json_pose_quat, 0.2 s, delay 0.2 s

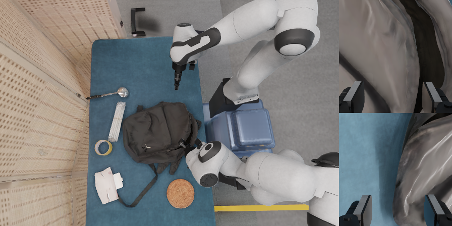R 367 -252 154, 10 52 -85, 16 83 53, 42. L 341 77 133, 16 -52 -84, -70 54 -47, 46. Camera 430 183 1195, -1 -25 -97, -100 6 0
{"right": {"position": [0.367, -0.252, 0.154], "rotation": [0.026, 0.094, 0.956, 0.276], "gripper": 0.042}, "left": {"position": [0.341, 0.077, 0.133], "rotation": [0.030, 0.386, -0.878, 0.281], "gripper": 0.046}}

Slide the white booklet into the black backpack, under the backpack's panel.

{"right": {"rotation": [0.026, 0.093, 0.956, 0.275]}, "left": {"position": [0.345, 0.105, 0.183], "rotation": [0.032, 0.387, -0.879, 0.277]}}
